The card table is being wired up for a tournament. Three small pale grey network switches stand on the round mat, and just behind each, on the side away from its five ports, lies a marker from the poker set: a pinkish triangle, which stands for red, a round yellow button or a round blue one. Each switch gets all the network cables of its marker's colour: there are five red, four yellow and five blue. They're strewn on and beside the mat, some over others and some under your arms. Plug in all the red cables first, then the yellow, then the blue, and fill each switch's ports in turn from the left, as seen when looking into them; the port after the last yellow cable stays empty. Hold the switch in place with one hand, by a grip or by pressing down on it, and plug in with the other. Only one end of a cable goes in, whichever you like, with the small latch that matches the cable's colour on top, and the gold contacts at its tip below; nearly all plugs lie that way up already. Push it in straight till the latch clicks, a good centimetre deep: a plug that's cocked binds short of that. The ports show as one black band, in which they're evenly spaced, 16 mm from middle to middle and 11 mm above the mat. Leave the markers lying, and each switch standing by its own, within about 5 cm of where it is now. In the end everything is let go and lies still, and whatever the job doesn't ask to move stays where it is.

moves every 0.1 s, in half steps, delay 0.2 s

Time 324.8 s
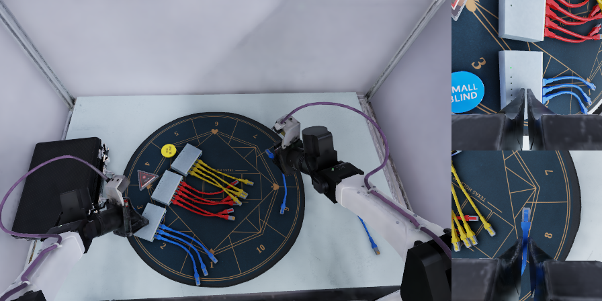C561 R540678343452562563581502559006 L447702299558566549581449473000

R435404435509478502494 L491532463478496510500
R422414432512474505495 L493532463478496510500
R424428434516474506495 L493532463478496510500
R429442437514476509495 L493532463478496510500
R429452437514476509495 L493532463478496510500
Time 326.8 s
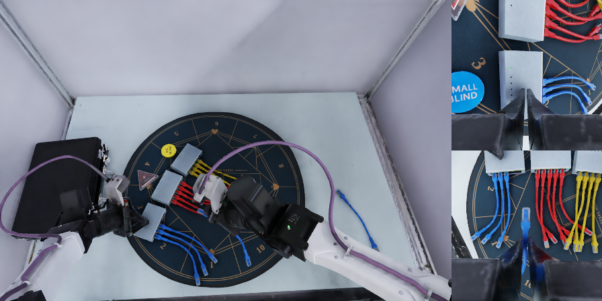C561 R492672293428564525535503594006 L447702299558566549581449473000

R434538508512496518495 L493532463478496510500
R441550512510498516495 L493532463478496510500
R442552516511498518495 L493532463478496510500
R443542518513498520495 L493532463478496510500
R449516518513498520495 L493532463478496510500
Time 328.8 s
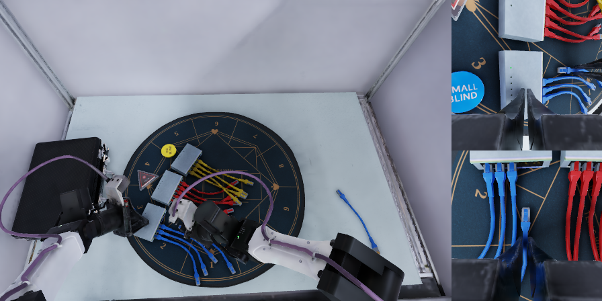C561 R477705293428566523532503595006 L447702299558566549581449473000

R462448513513496520495 L493532463478496510500
R465452510511496518495 L493532463478496510500
R471458509510498514495 L491532463478496510500
R481470505507498511495 L493532463478496510500
R490482502503498505495 L493532463478496510500
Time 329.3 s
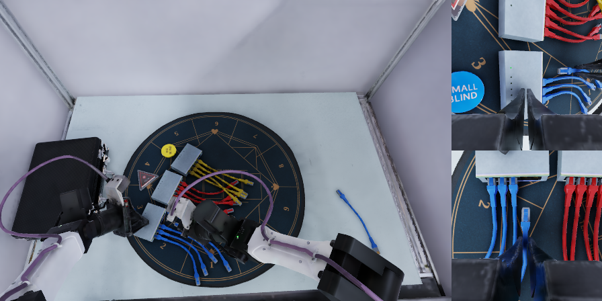C561 R473701295424560525532501595006 L447702299558566549581449473000

R498488500 L494532465478496510500
R502492500 L493532463478496510500
R502494500 L491532463478496510500
R502494500 L491532463478496510500
R502494500 L493532463478496510500
R502494500 L493532463478496510500
R502494500 L493532463478496510500
R502494500 L493532463478496510500
R502496500 L493532463478496510500
L493532463478496510500
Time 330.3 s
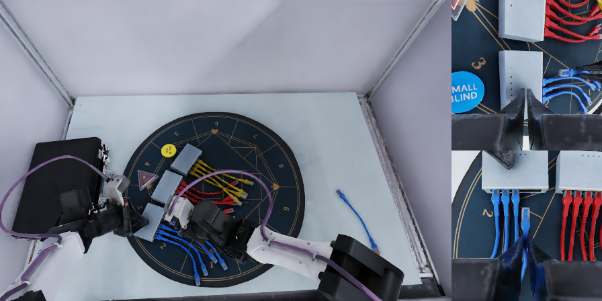C561 R472699295422558525531500595006 L447702299558566549581449473000

R504502499 L493532463478496510500
R504506499 L493532463478496510500
R504506499 L493532463478496510500
R502504500 L493532463478496510500
L493532463478496510500
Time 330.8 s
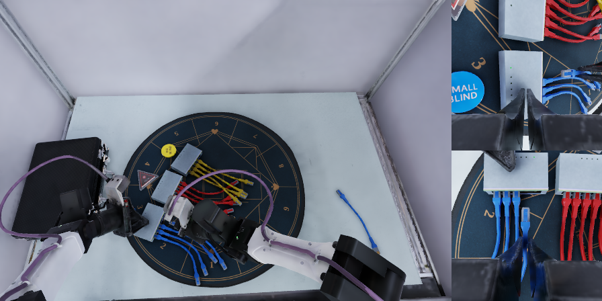C561 R472699295422558525531500595006 L447702299558566549581449473000

L493532463478496510500
L491532463478496510500
L493532463478496510500
R489510505 L493532463478496510500
R480516509500498500495 L493532463478496510500
R476520510 L493532463478496510500
R478536510 L491532463478496510500
R486556503496496493495 L493532463478496510500
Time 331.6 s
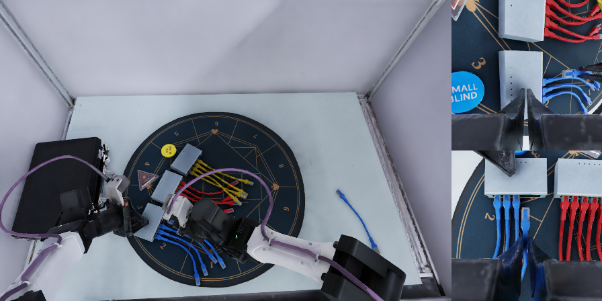C561 R469695296421555525530500595006 L447702299558566549581449473000

R488562503496496493495 L493532463478496510500
R488556503496496493495 L493532463478496510500
R486548503497496495495 L491532463478496510500
R488542503 L493532463478496510500
R496542501 L493532463478496510500
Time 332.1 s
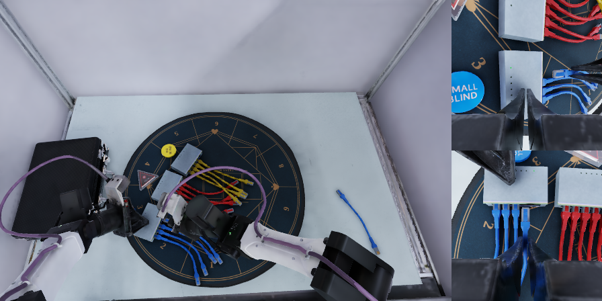C561 R467698297421556524529500596006 L447702299558566549581449473000

R501542498497500495495 L493532463478496510500
R501542498497500495495 L493532463478496510500
R501542498497500495495 L491532463478496510500
R502542500497500495495 L491532463478496510500
R498540500 L493532463478496510500
R490526502 L493532463478496510500
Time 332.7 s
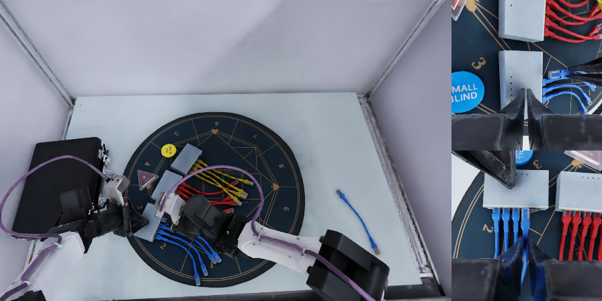C561 R466701297421557523528500596006 L447702299558566549581449473000

R489506505 L493532463478496510500
R487490507 L493532463478496510500
R491486504 L493532463478496510500
R493490504 L491532463478496510500
R495490503 L493532463478496510500
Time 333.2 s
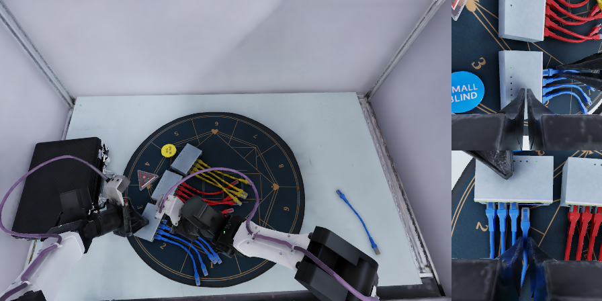C561 R466705297422559522528501596005 L447702299558566549581449473000

R495490503 L493532463478496510500
R494492501 L491532463478496510500
R496494501 L491532463478496510500
R498496500 L493532463478496510500
L493532463478496510500
L493532463478496510500
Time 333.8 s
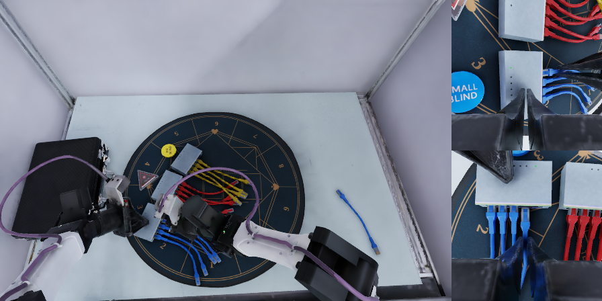C561 R465704298422558522528501596005 L447702299558566549581449473000

L491532463478496510500
R498500500 L491532463478496510500
L493532463478496510500
R494500501 L493532463478496510500
R494502501 L493532463478496510500
R484494504500500502495 L493532463478496510500
R475486508503500505495 L493532463478496510500
R465480510507500511495 L493532463478496510500
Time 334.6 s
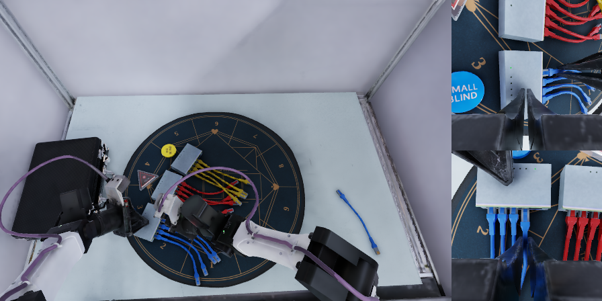C561 R465704298422558522528501596005 L447702299558566549581449473000

R454472515508500515495 L491532463478496510500
R456470515508500517495 L493532463478496510500
R465468510508500515495 L493532463478496510500
R479474505507500511495 L491532463478496510500
R484480504504500507495 L493532463478496510500
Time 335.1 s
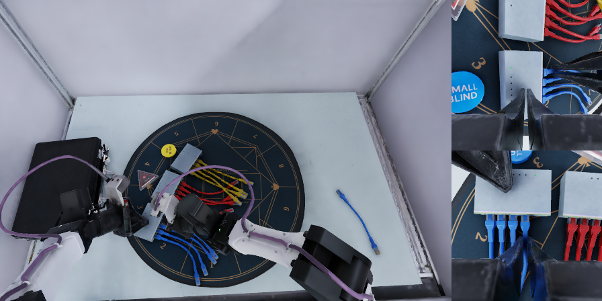C561 R462705299422558522528501596005 L447702299558566549581449473000

R488486503503500505495 L493532463478496510500
R492490502503500503495 L493532463478496510500
R496494499502500501495 L493532463478496510500
R498498499500502500495 L493532463478496510500
R500502498 L493532463478496510500
L493532463478496510500
L493532463478496510500
L493532463478496510500
L493532463478496510500
L491532463478496510500
L493532463478496510500
L493532463478496510500
L493532463478496510500
L493532463478496510500
R502500500500500500514 L493532463478496510500
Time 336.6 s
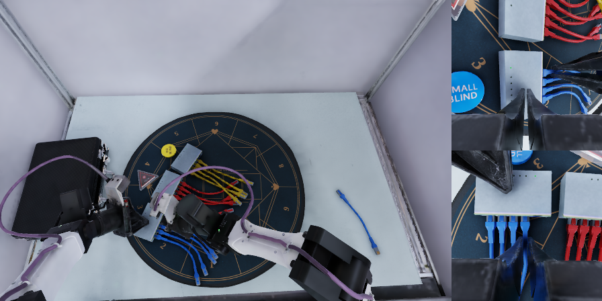C561 R462705299422558523528500596005 L447702299558566549581449473000

R502502500500500500507 L493532463478496510500
R508496498500500500505 L491532463478496510500
R515494494 L491532463478496510500
R523452492 L493532463478496510500
R529406491 L493532463478496510500
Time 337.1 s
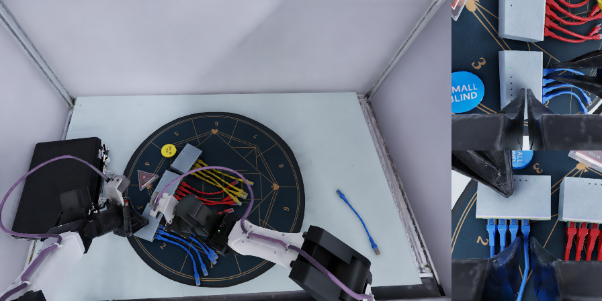C561 R461704299421556523528500596012 L447702299558566549581449473000

R554376495499504494500 L493532463478496510500
R577356502500508498500 L493532463478496510500
R597390510500512498500 L491532463478496510500
R616446513497516495500 L493532463478496510500
R633508513493518487500 L493532463478496510500
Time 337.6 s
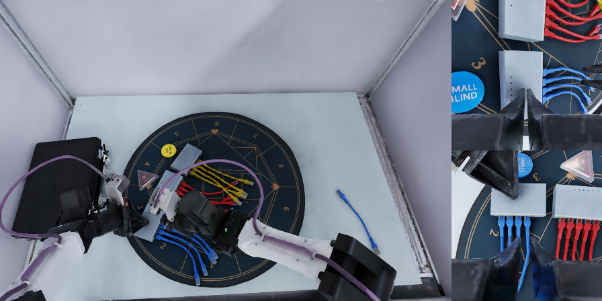C561 R465683298419552525529499596012 L447702299558566549581449473000

R605538508489514482500 L493532463478496510500
R596530506490512486500 L493532463478496510500
R593508509494512493500 L493532463478496510500
R611502508497516495500 L491532463478496510500
R589492509500512498500 L491532463478496510500
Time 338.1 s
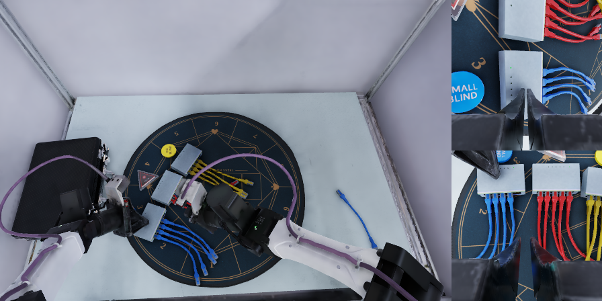C561 R483686300424557531537500593012 L447702299558566549581449473000

R582490509500512500500 L493532463478496510500
R582496509500512500500 L493532463478496510500
R603506510497514497500 L492532465478496510500
R584502508498510499500 L493532463478496510500
R580496507500508500500 L493532463478496510500
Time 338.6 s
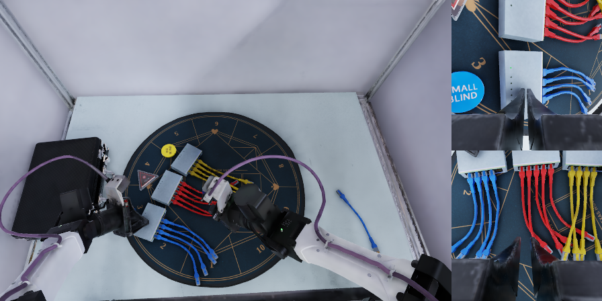C561 R497685302427557537545500589012 L447702299558566549581449473000

R582500501500506498500 L491532463478496510500
R599508501497508497500 L491532463478496510500
R581506501497506497500 L493532463478496510500
R580506499497506497500 L493532463478496510500
R583514492497504495500 L493532463478496510500
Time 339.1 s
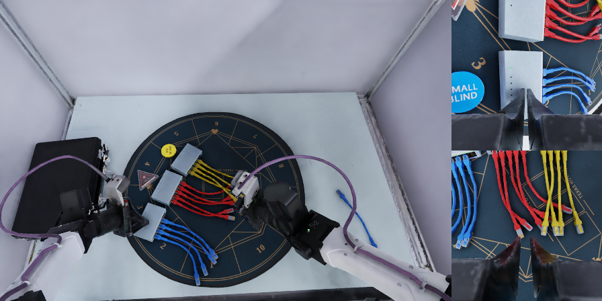C561 R514684307431556546556500583012 L447702299558566549581449473000

R601520492495506495500 L491532463478496510500
R583516492495504495500 L493532463478496510500
R580516491495504495500 L493532463478496510500
R579520487492502494500 L493532463478496510500
R597528485490504494500 L493532463478496510500
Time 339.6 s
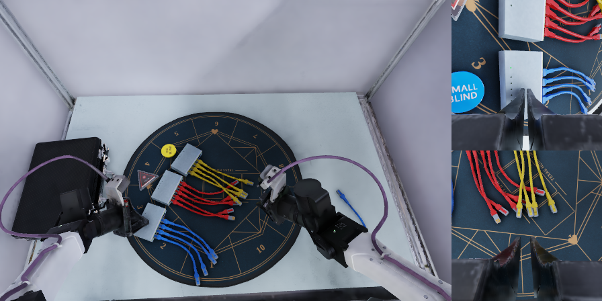C561 R527682310434553553562499578012 L447702299558566549581449473000

R581526485490504494500 L493532463478496510500
R578524481490502494500 L491532463478496510500
R577526477488502495500 L491532463478496510500
R592530480488504495500 L493532463478496510500
R577528477488502495500 L494532465478496510500
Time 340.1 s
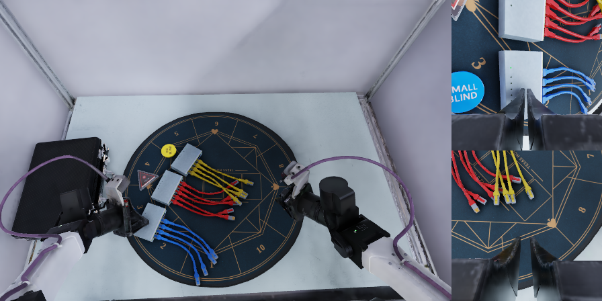C561 R541683312438553558567498574012 L447702299558566549581449473000

R570528475489500497500 L494532465478496510500
R570528473487500497500 L493532463478496510500
R585530475487502497500 L491532463478496510500
R568528475487502497500 L491532463478496510500
R563528472487498499500 L494532465478496510500
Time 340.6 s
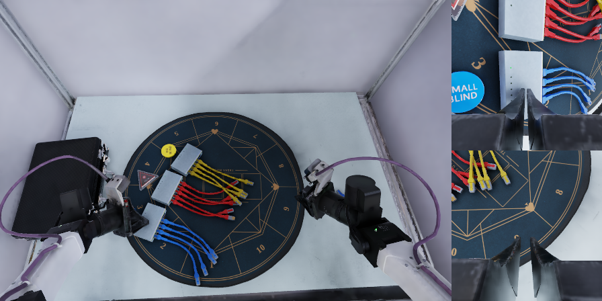C561 R558683315445554564575498566012 L447702299558566549581449473000

R563528470488498501500 L493532463478496510500
R578526475488500501500 L493532463478496510500
R559526473488500501500 L491532463478496510500
R553526473488498503500 L493532463478496510500
R554524477489498505500 L493532463478496510500
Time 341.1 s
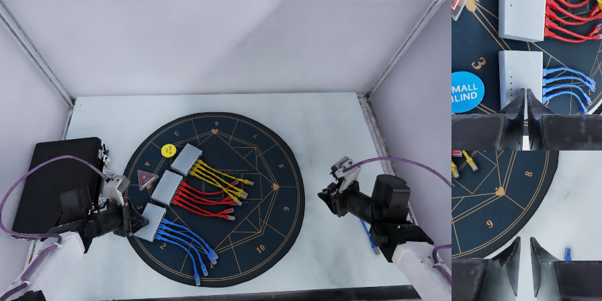C561 R573684317451554568580496560012 L447702299558566549581449473000

R572524483487502505500 L493532463478496510500
R555522483487500505500 L491532463478496510500
R551518488491498504500 L493532463478496510500
R551514492493498506500 L493532463478496510500
R562516493493502506500 L493532463478496510500
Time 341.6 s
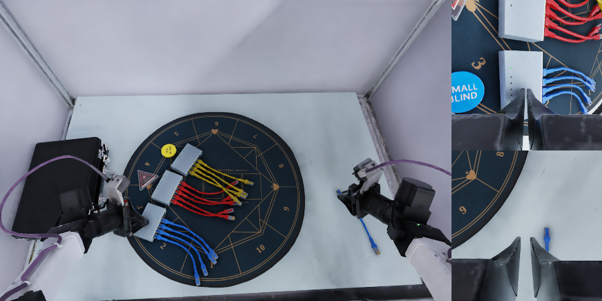C561 R588688317457557570584497554012 L447702299558566549581449473000

R551516492493502506500 L491532463478496510500
R522526489496496507500 L493532463478496510500
R499534488496490507500 L493532463478496510500
R495540487496490509500 L493532463478496510500
R495544487496492507500 L491532463478496510500
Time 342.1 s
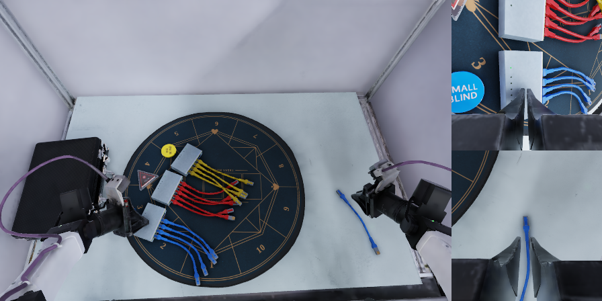C561 R598691318461557572587497550012 L447702299558566549581449473000

R494542483496494507500 L491532463478496510500
R491538481496494507500 L493532463478496510500
R491536480496494509500 L493532463478496510500
R491534480496494509500 L493532463478496510500
R491536480496494509500 L491532463478496510500
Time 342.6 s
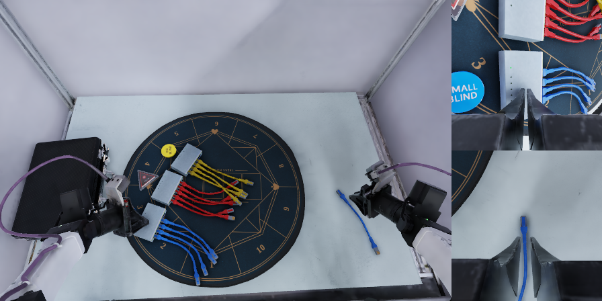C561 R599695319460557572586497551012 L447702299558566549581449473000

R490534478496494509500 L493532463478496510500
R489528478494494510500 L493532463478496510500
R489520478494494510500 L493532463478496510500
R487516479494492508500 L491532463478496510500
R487516479494492508500 L491532463478496510500
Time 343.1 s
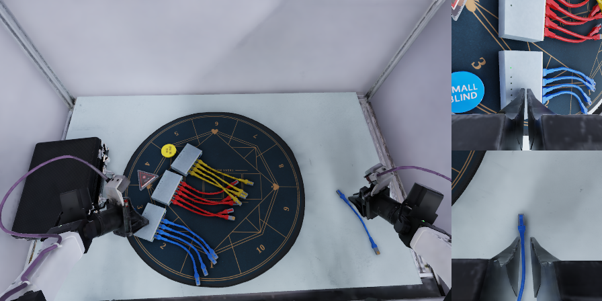C561 R600699319460557572586497550012 L447702299558566549581449473000

R487516479494494510500 L493532463478496510500
R486516477494494510500 L493532463478496510500
R487514479494496510500 L491532463478496510500
R487512480494496508500 L493532463478496510500
R488510484493496506500 L493532463478496510500
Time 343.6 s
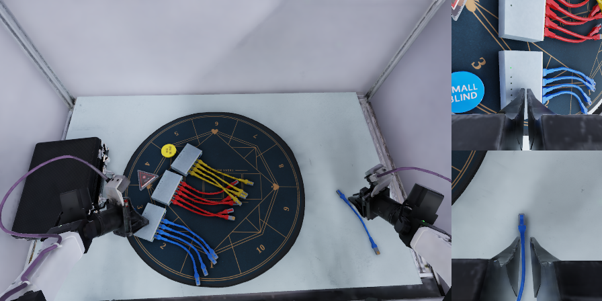C561 R600699319459556572586497552012 L447702299558566549581449473000

R493508489495498503500 L493532463478496510500
R496506493 L493532463478496510500
R499502496 L491532463478496510500
L493532463478496510500
L493532463478496510500
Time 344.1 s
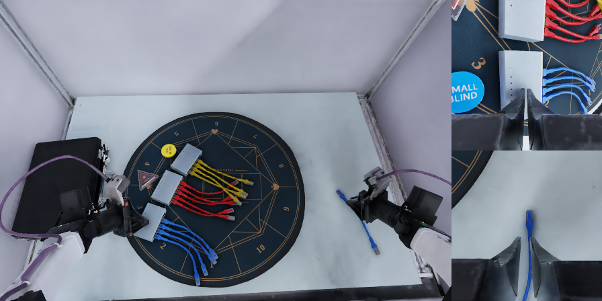C561 R598701316456557569585501553012 L447702299558566549581449473000

L492532465478496510500
L492532465478496510500
R506508507500502500516 L493532463478496510500
R509516510500502500516 L493532463478496510500
R509518512500502500512 L493532463478496510500
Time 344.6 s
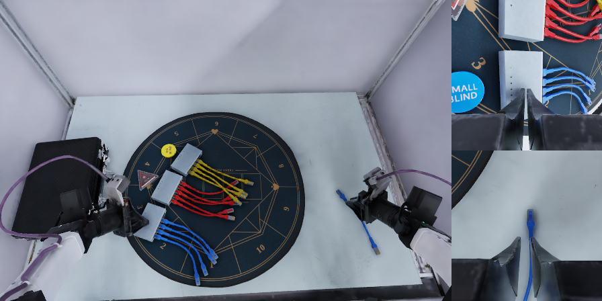C561 R598701316455557569585501553015 L447702299558566549581449473000

R509518512 L493532463478496510500
R510510514507500496500 L491532463478496510500
R510510514507500496500 L491532463478496510500
R509512512507500496500 L493532463478496510500
R507512513507500496500 L493532463478496510500
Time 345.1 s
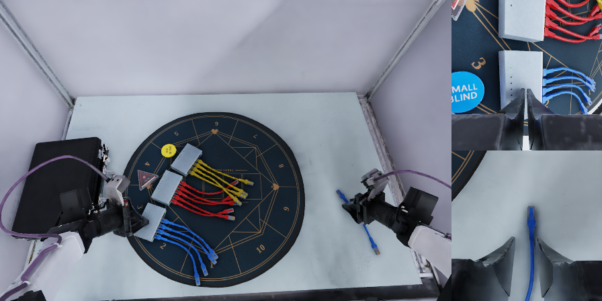C561 R598705316455558568585504553027 L447702299558566549581449473000

R507508513507500496500 L493532463478496510500
R507502513507500496500 L493532463478496510500
R507502511505500497500 L491532463478496510500
R506502507 L491532463478496510500
R506502507 L493532463478496510500
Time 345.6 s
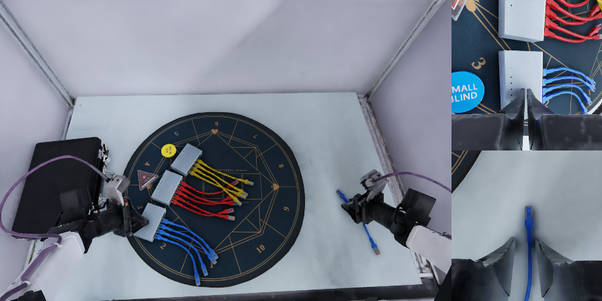C561 R598707317455557569585503553027 L447702299558566549581449473000

R505502505 L493532463478496510500
R503502505 L493532463478496510500
R503502503 L491532463478496510500
L493532463478496510500
L493532463478496510500
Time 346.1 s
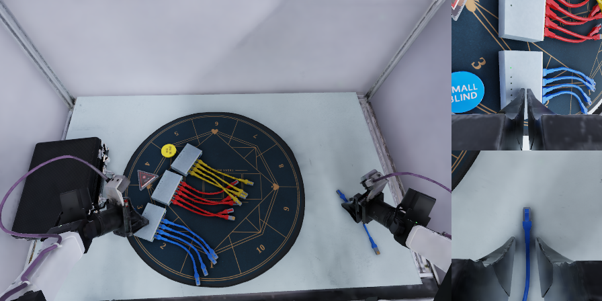C561 R599707317455556570585501553027 L447702299558566549581449473000

L491532463478496510500
L493532463478496510500
R501502498498502499472 L493532463478496510500
R501502498498502499472 L493532463478496510500
R501502498498502499482 L493532463478496510500
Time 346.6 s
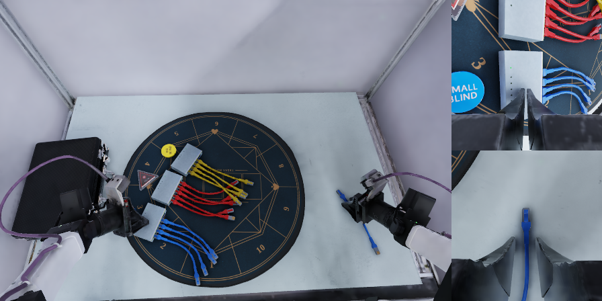C561 R599707318455556570585501553018 L447702299558566549581449473000

R500500498498502499495 L491532463478496510500
R500502498498502499495 L491532463478496510500
R501502498498502499495 L493532463478496510500
R503502497 L493532463478496510500
R503502497 L493532463478496510500
L492532465478496510500
L493532463478496510500
R501486498 L493532463478496510500
R501470498 L491532463478496510500
R500424498 L491532463478496510500
R497378503 L492532465478496510500
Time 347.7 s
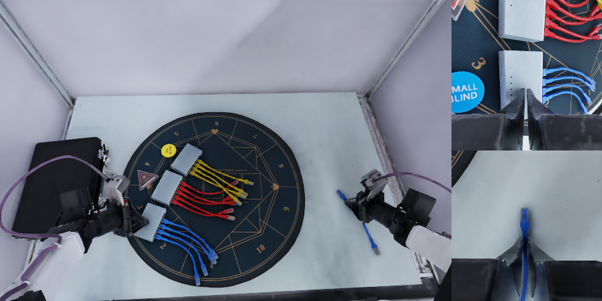C561 R600707317458558570585500552005 L447702299558566549581449473000

R497336513507496502495 L493532463478496510500
R496316517509496504495 L491532463478496510500
R487326505504494507495 L491532463478496510500
R480340493497494511495 L493532463478496510500
R442364481495488512495 L493532463478496510500
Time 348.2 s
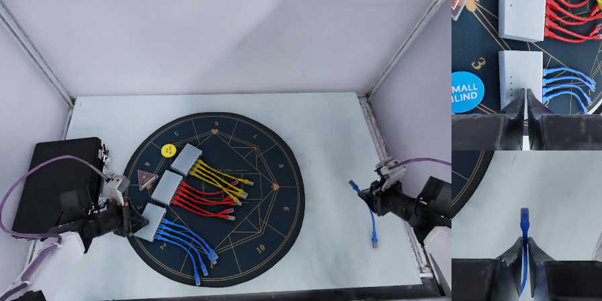C561 R602685319461557572586496551005 L447702299558566549581449473000

R408382475495482512495 L493532463478496510500
R381422469496478509495 L493532463478496510500
R382448471498478509495 L493532463478496510500
R396466478502482508495 L491532463478496510500
R427476489502488508495 L491532463478496510500
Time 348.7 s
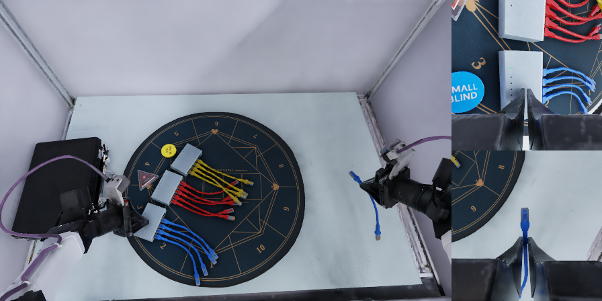C561 R590666316454559566582499558005 L447702299558566549581449473000

R427484489502488508495 L493532463478496510500
R421486490504488507495 L493532463478496510500
R405486488505484505495 L493532463478496510500
R424478494510486506495 L491532463478496510500
R428472501512488505495 L491532463478496510500
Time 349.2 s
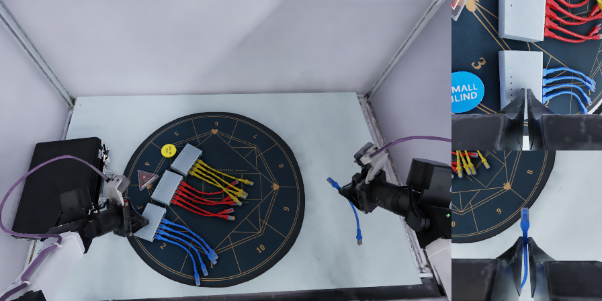C561 R573666310447562558575502566005 L447702299558566549581449473000

R425474504512490507495 L493532463478496510500
R407476500512486507495 L493532463478496510500
R422474500512488507495 L493532463478496510500
R425470506513490509495 L491532463478496510500
R423470506513490509495 L491532463478496510500
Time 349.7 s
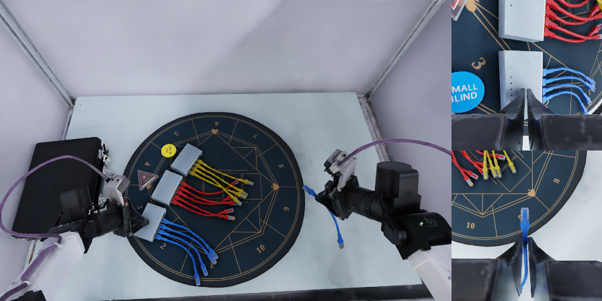C561 R558667307442563552567502574005 L447702299558566549581449473000

R406472502513486509495 L491532463478496510500
R418474501511486510495 L494532465478496510500
R421478505509488510495 L494532465478496510500
R417480508508490508495 L491532463478496510500
R402480503508486508495 L491532463478496510500
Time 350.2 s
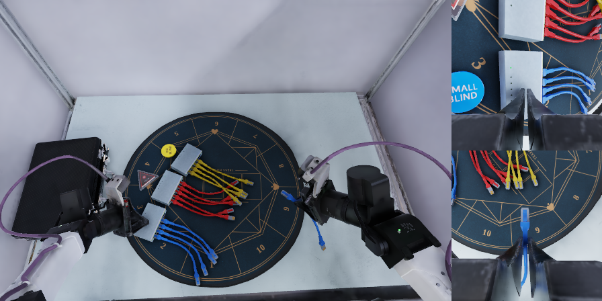C561 R546666304438562549562501579005 L447702299558566549581449473000

R413474505509486510495 L493532463478496510500
R414466510509488512495 L493532463478496510500
R409458514512490516495 L493532463478496510500
R392452512514486515495 L493532463478496510500
R402448511514486517495 L491532463478496510500
